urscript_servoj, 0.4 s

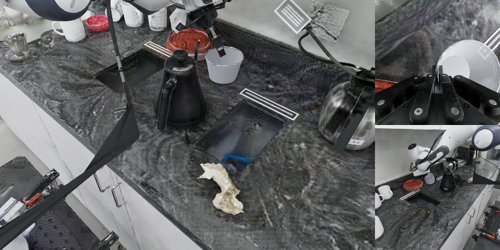R joints 10 52 -2 -67 -30 125 64, 802 35 60, 21 -40 -89, -66 -73 17, 6. Camera 117 -432 557, 52 47 -72, 67 -74 0
servoj([0.1784, 0.9022, -0.0351, -1.1750, -0.5246, 2.1756, 1.1136])
rq_move(237)

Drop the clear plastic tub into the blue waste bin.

servoj([0.1777, 0.8806, -0.0372, -1.1670, -0.5186, 2.1175, 1.1176])
rq_move(255)
